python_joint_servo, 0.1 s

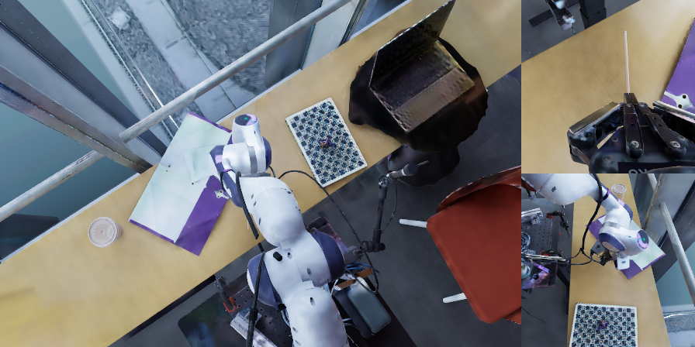R joints -15 67 0 -73 9 108 10, 565 -110 40, -44 30 -85, 52 85 3, 3. Camera 425 -52 1430, 12 -10 -99, -54 -84 1
arm.servo_j([-0.270, 1.164, 0.009, -1.266, 0.164, 1.890, 0.183])
arm.gripper.move(0.003)

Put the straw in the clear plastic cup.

arm.servo_j([-0.224, 0.979, 0.004, -1.504, 0.168, 2.004, 0.227])
arm.gripper.move(0.000)
